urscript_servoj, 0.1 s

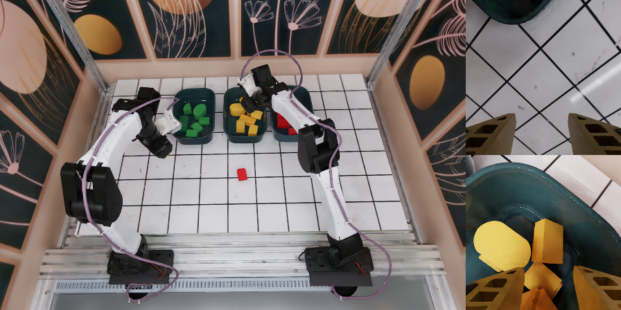R joints 23 145 128 -35 -3 -19, 588 -59 70, 55 28 -79, 62 -77 15, 41. L joints -8 98 82 -66 -1 35, 340 257 140, 16 -1 -99, -68 -72 -10, 43. Camera -162 -2 956, 50 2 -87, -1 -100 -2
servoj([0.4033, 2.5332, 2.2317, -0.6065, -0.0603, -0.3238]) # right
rq_move(144) # right
servoj([-0.1447, 1.7046, 1.4356, -1.1491, -0.0132, 0.6059]) # left
rq_move(138) # left

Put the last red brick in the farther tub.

servoj([0.4580, 2.2681, 1.9902, -0.7071, 0.0032, -0.1621]) # right
rq_move(132) # right
servoj([-0.1385, 1.6949, 1.4352, -1.1413, 0.0021, 0.6008]) # left
rq_move(137) # left
